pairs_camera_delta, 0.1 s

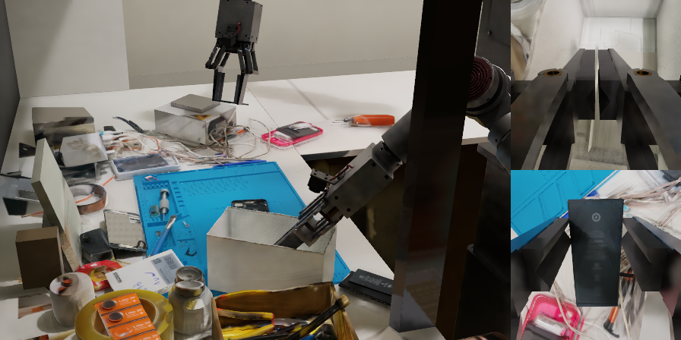R -58 -153 1361, -15 98 12, -91 -18 37, 38. L 34 117 926, -68 65 34, 19 -29 94, 2. Camera 561, 0 -91 -42

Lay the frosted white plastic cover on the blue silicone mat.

R: position x=+0 y=+0 z=+0 grip=-6 | L: position x=+1 y=-4 z=-1 rotation rx=+0.1 ry=-0.1 rz=+0.0 grip=-1
